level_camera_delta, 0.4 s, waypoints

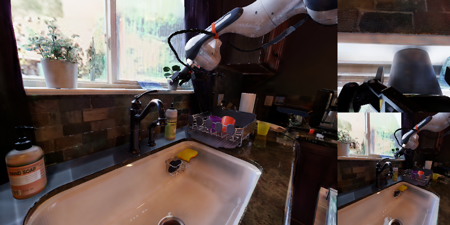R 41 3 897, -51 70 50, -69 2 -73, 88. Camera 315, 1 21 98, 100 -6 0

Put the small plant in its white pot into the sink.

R486500515497502500500
